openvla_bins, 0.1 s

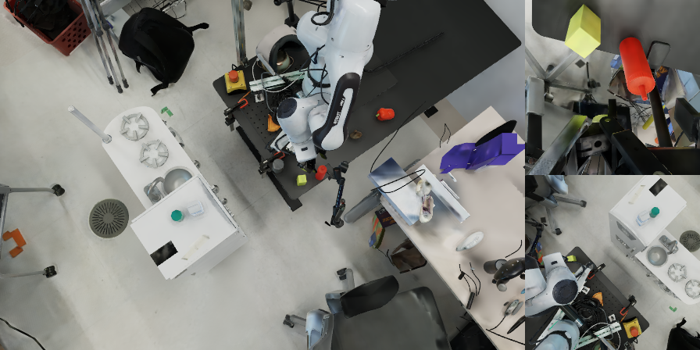R 204 -41 1391, 39 44 81, 60 -79 15, 57. Camera 2027, -1 -21 -98

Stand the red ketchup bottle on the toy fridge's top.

128 128 128 128 128 128 169
